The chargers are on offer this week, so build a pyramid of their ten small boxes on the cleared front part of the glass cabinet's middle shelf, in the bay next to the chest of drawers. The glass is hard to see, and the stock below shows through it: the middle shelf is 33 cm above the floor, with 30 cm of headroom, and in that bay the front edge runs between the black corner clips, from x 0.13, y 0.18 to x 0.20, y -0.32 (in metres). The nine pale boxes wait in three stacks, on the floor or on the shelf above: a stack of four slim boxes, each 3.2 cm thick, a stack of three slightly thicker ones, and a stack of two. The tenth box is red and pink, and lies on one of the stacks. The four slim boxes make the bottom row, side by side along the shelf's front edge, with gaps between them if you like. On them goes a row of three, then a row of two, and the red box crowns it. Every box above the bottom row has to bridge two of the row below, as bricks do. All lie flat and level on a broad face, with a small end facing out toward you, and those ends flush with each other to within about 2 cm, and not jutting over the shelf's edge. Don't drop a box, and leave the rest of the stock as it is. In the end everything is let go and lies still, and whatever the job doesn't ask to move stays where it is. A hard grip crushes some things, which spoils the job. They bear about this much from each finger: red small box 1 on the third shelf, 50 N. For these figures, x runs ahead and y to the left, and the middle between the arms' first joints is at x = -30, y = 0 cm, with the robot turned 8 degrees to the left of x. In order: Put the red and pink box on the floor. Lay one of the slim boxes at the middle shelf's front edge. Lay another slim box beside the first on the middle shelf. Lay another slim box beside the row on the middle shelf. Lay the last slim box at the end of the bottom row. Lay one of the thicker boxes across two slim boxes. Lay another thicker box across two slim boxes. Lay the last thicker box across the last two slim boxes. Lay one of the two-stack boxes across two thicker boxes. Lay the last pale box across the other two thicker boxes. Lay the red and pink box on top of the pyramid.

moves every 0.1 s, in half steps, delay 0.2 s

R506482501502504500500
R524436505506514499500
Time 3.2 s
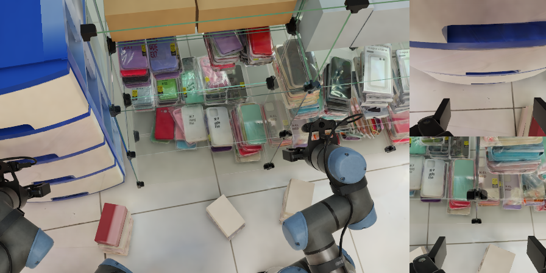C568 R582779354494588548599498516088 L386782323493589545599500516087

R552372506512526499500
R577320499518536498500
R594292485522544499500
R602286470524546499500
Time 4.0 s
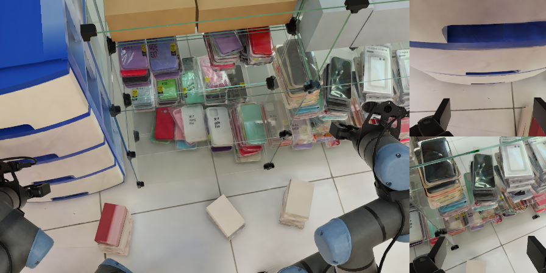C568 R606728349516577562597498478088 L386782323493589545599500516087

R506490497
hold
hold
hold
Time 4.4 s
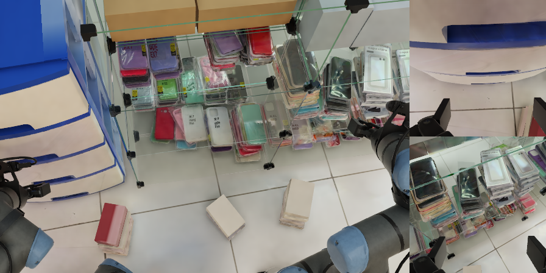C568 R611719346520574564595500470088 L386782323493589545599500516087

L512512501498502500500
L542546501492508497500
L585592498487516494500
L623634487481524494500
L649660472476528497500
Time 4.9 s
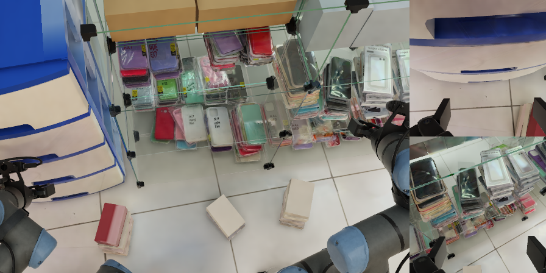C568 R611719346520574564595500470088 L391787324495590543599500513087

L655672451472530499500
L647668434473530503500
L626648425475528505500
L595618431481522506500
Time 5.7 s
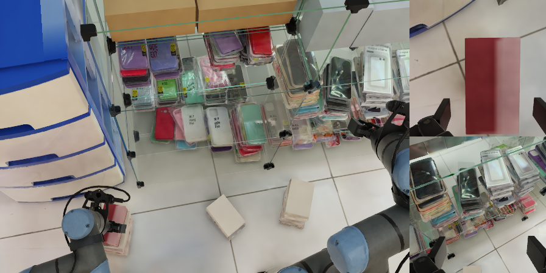C568 R611719346520574564595500470088 L433835307503598517599500483087

hold
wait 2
L500512502
L502524502
L501532504
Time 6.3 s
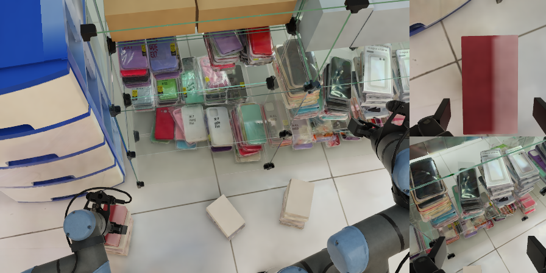C568 R611719346520574564595500470088 L433836306503598517599500483087

L503530504
L501530504
L501532504
L500532504500500500491
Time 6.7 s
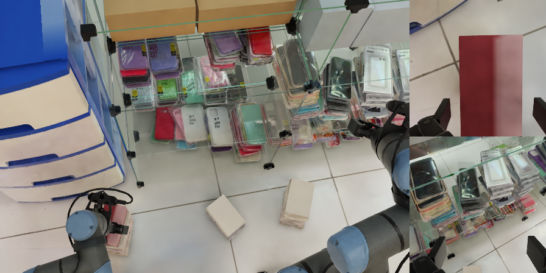C568 R611719346520574564595500470088 L433841307503598517599500483087

L501532506500500500491
L501520504500500500468
L502512502500500500476
L500500500500500500477
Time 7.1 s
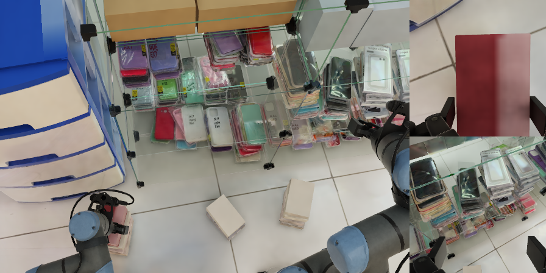C568 R611719346520574564595500470088 L434847308503598517599500483079

L500498498500500500491
L514486502500498500491
L527478507500494500491
L545468514500490500490
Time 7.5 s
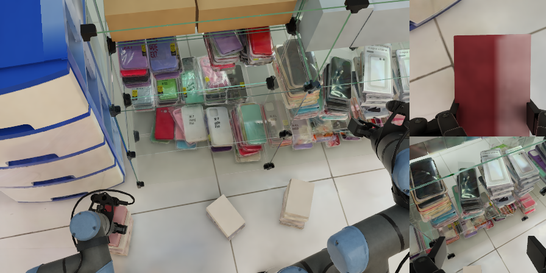C568 R611719346520574564595500470088 L434847308503598517599500483065

L551466514500488500490
L556460517500488500490
L558460517500488500490
L556462517500488500490
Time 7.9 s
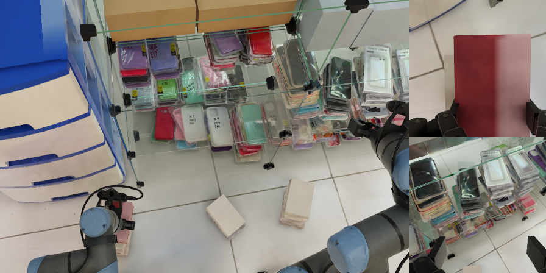C568 R611719346520574564595500470088 L442842310502598518599500489065

L555464515500490500490
L533478508500494500490
L514490504
hold
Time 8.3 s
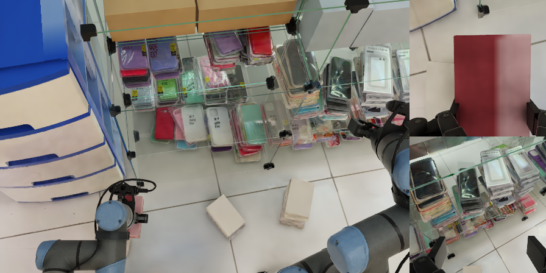C568 R611719346520574564595500470088 L452835313501598518600500496065

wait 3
L505504507500498500490
L524522521498494500490
L550550538498486500490
L576578550498482500490
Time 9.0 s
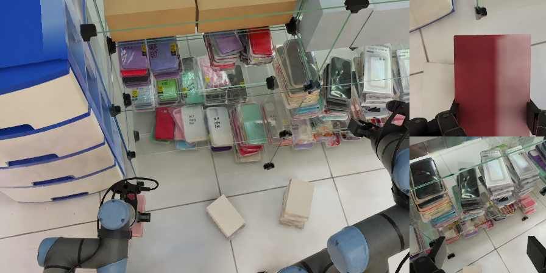C568 R611719346520574564595500470088 L453835314501598518600500497065

L599602548500478502490
L612620536498476502490
L618626521500476500490
L608618507502478500490
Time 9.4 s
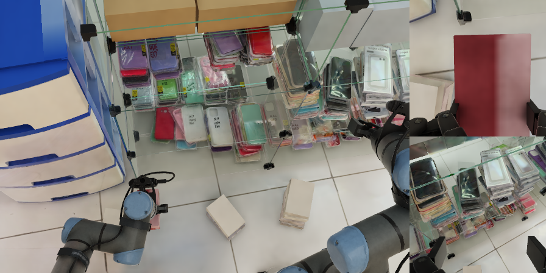C568 R611719346520574564595500470088 L467850322499599517600500509065

L589600495502484500490
L556568491500490500490
L527530497
L506506501
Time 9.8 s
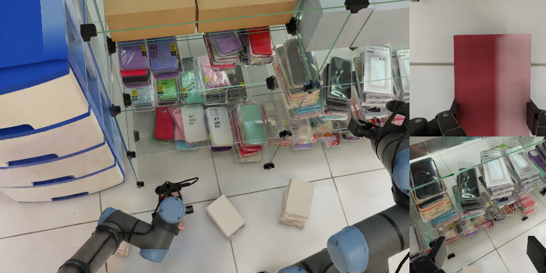C568 R611719346520574564595500470088 L486870323496599517598500521065

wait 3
L502508500
L502518500
L500520500
L500516498
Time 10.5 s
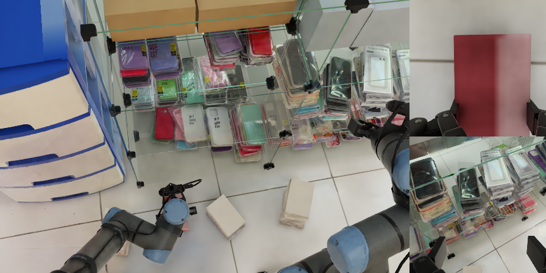C568 R611719346520574564595500470088 L488873323497598517598500522065

L500506498500500500523
L500502498500500500523
L500480498500500500523
L500460498500500500512
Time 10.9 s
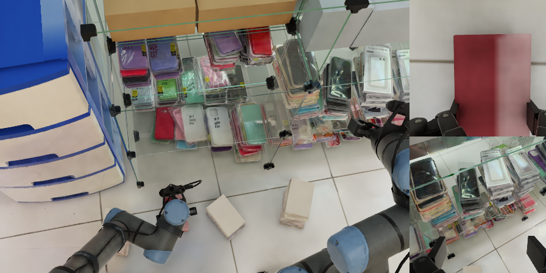C568 R611719346520574564595500470088 L488875323497598517598500522070

L506436501
L508430501
L524428501
L534434498
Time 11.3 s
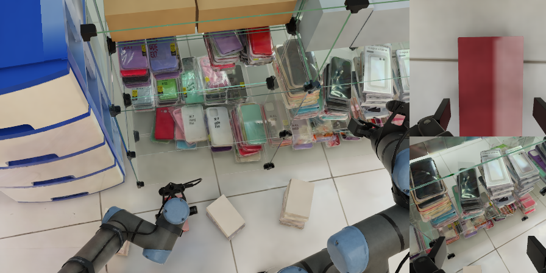C568 R611719346520574564595500470088 L488868322497599517598500522088

L549442496
L551450496
L534470498
L514488500
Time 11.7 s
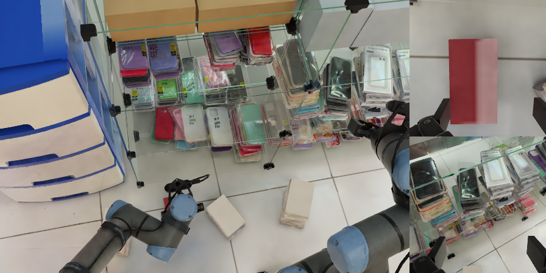C568 R611719346520574564595500470088 L494856322497599517598500522088

hold
hold
L512498503
L542492515502506502500
L589482529504514502500
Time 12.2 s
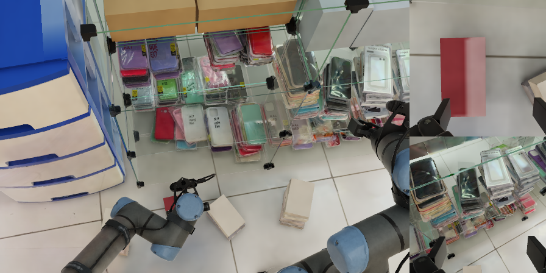C568 R611719346520574564595500470088 L498854322497598517598499522088

L636476537506524501500
L677474534508528501500
L711478522508532501500
L733486503508534501500
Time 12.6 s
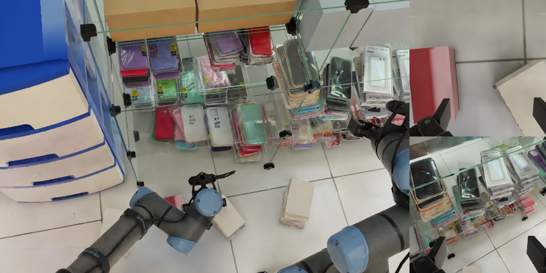C568 R611719346520574564595500470088 L515850327498598520599500513088

L742496481508536499500
L737504459510534499500
L717512440508530499500
L686514432506526499500
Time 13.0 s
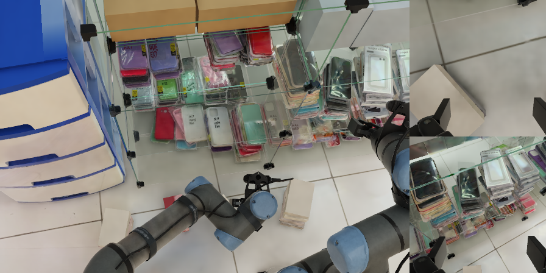C568 R611719346520574564595500470088 L557848327503597525600500491088

L641516437504520499500
L588512456504514500500
L539508481502506500500
L511502495
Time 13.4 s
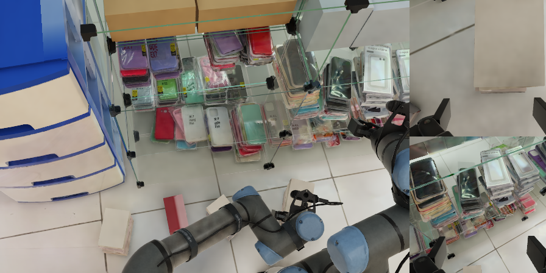C568 R611719346520574564595500470088 L589850316508595529597499476088

L500502500
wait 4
L500512500
L502524502
L503532504502500500500
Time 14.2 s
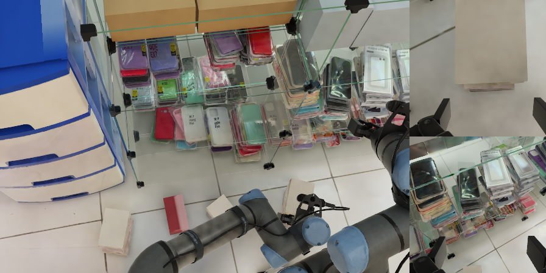C568 R611719346520574564595500470088 L592851314508595529597500474088

L505532507504500500500
L506526515508500499500
L508522519510500497500
L507512525515500496500
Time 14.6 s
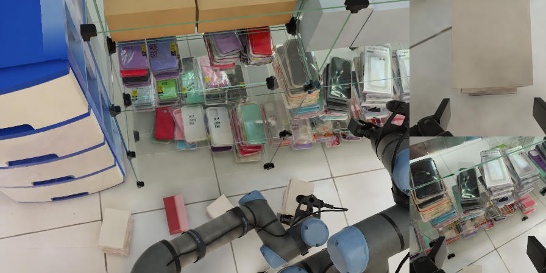C568 R611719346520574564595500470088 L593856316508595531597500474088

L507506527515500496500
L508500529517500496500
L508502529515500496500
L508502529516500498500
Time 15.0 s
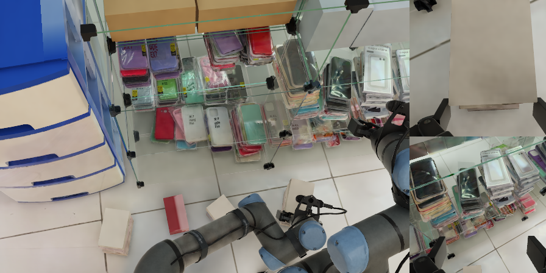C568 R611719346520574564595500470088 L594857320511592539597500474088

L508502529514502498500
L509500527514500498500
L509498523513500496500
L504502517506500499482
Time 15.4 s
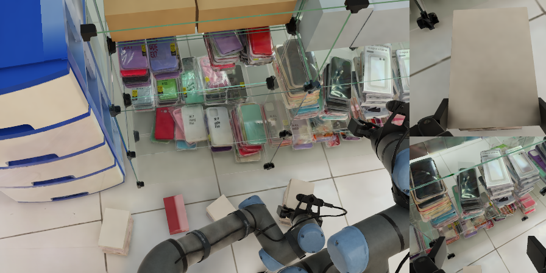C568 R611719346520574564595500470088 L596857326513587548597500474088

L503502508502502500482
L500498502500500500483
L500496502500500500491
L498482500500500500491
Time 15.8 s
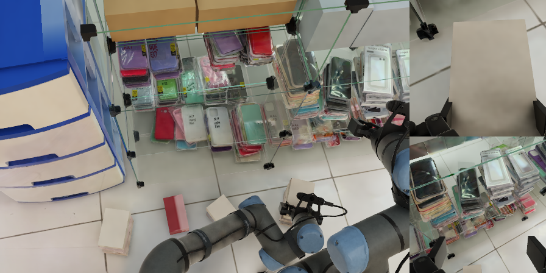C568 R611719346520574564595500470088 L596857329514585551596500474079

L496468500500500500491
L490438501500496500490
L483418504502494498490
L469394506502488498490
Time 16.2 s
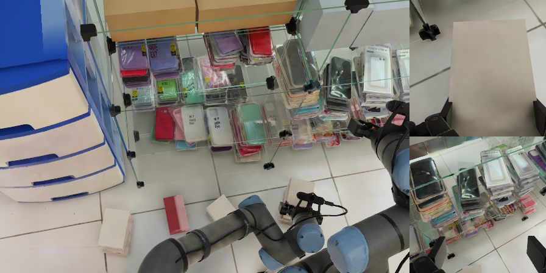C568 R611719346520574564595500470088 L596855328513585551597500474079

L457386507502484498490
L446382510500480500490
L442384513502480500490
L435388518502480498490
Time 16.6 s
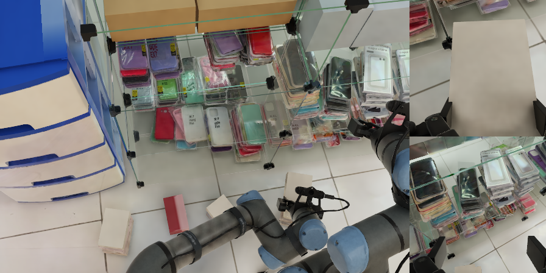C568 R611719346520574564595500470088 L590837329509585552598500482079

L431390520502480498490
L428392525500480498490
L428394527500480500490
L427396535502480498490
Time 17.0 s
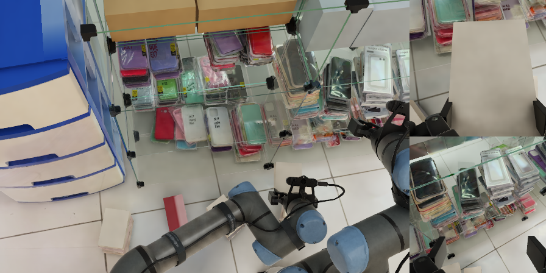C568 R611719346520574564595500470088 L578818332503585553600500494079

L429398540502480498490
L433402552502480498490
L438402559502480500490
L454422561502486500490
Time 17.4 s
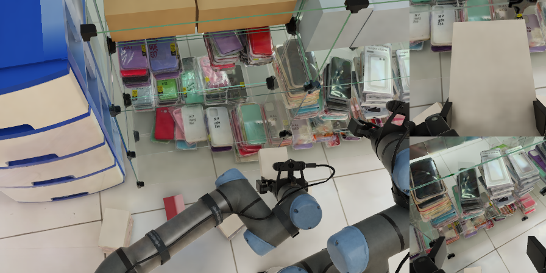C568 R611719346520574564595500470088 L565801339496584554600500507079

L469436555500492500490
L488468533
L496486514
hold
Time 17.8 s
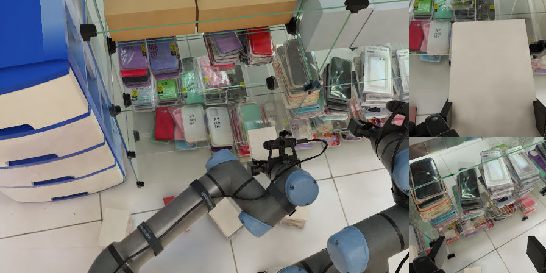C568 R611719346520574564595500470088 L557788349492584553599500515079

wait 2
L499504510
L497508522
L496510532
L496510532
L496510532
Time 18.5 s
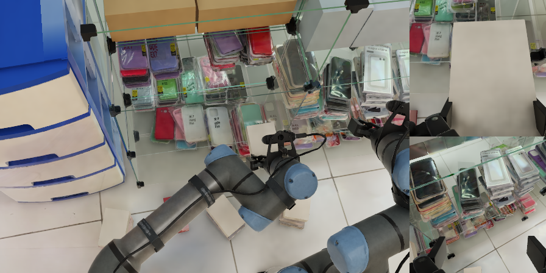C568 R611719346520574564595500470088 L556788352492584553599500515079

L494510532
L494508532
L494508532
L496508532
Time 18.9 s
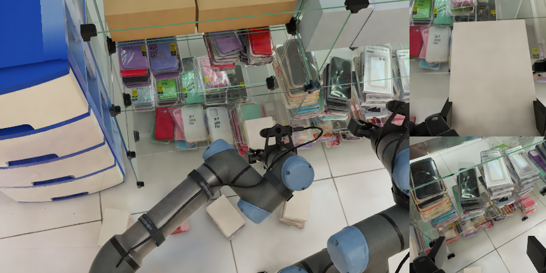C568 R611719346520574564595500470088 L555790358492584553599500515079

L496508532
L496508532
L496508532
L496508532
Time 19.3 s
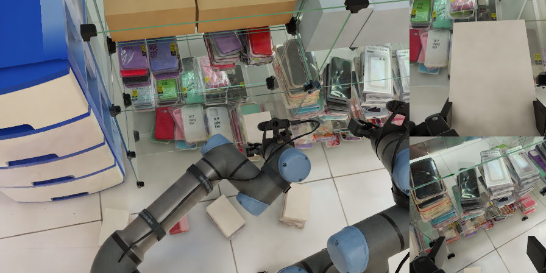C568 R611719346520574564595500470088 L555791363492584553599500515079

L494508532
L494508532
L494508532
L496508532
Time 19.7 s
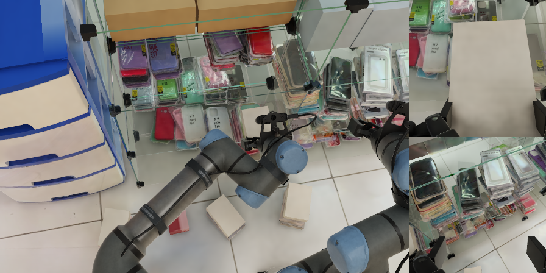C568 R611719346520574564595500470088 L554793369492584553599500515079

L496508532
L496508532
L496508532
L494510532
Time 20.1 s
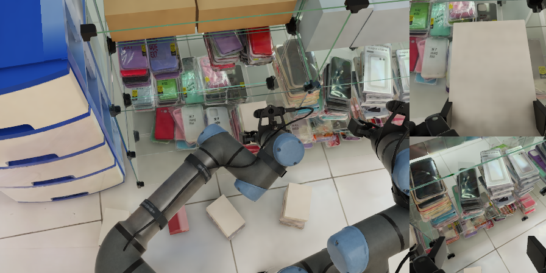C568 R611719346520574564595500470088 L553795374492584553599500515079

L494510532
L495512528
L497514526
L498514516
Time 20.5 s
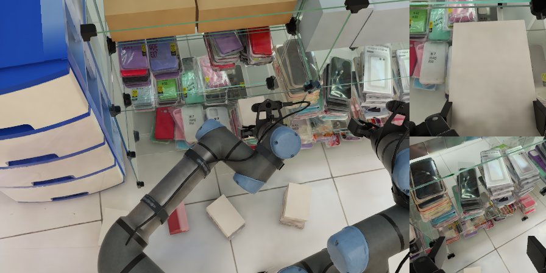C568 R611719346520574564595500470088 L552797380492584553599500515079

L499512508
L500506500500498500514
L500506496498498500509
L502494482498500500509
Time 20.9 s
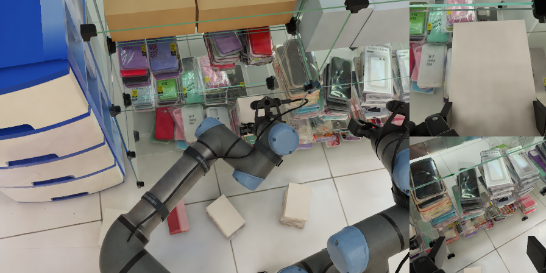C568 R611719346520574564595500470088 L552799383492584553599500515079

L506480468
L507462444
L509454431
L510450423
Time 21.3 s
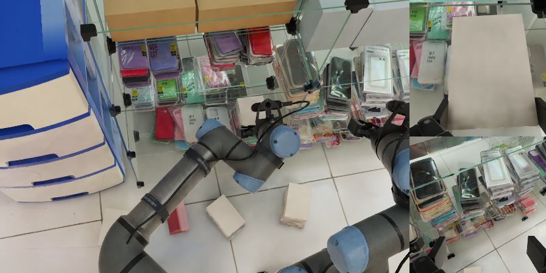C568 R611719346520574564595500470088 L552797379492585553599500515088

L511448425
L508452433
L508456438
L504470464
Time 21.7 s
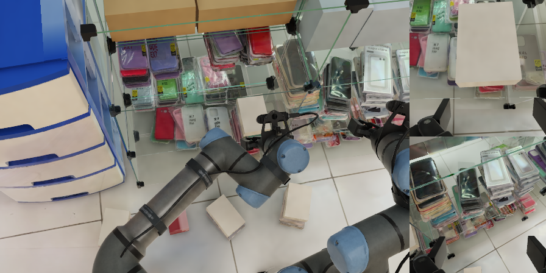C568 R611719346520574564595500470088 L554789366492585553599500515088

L502484484
L500494500
hold
hold
